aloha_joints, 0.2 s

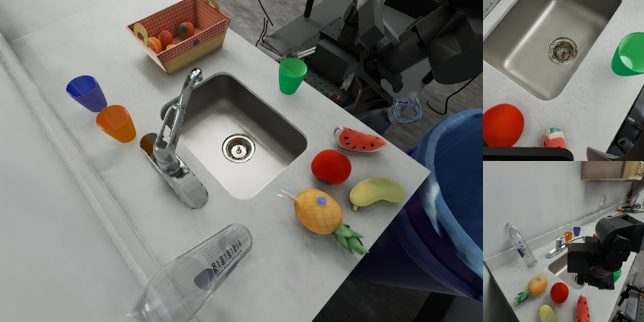R joints 39 116 107 -80 31 97, 337 210 135, 33 -40 -85, -83 -55 -7, 62. Camera 757 289 515, -30 -33 -89, -74 67 0
[0.686, 2.029, 1.861, -1.401, 0.544, 1.691, 0.83]

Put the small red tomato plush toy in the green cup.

[0.615, 1.945, 1.829, -1.392, 0.557, 1.612, 0.83]
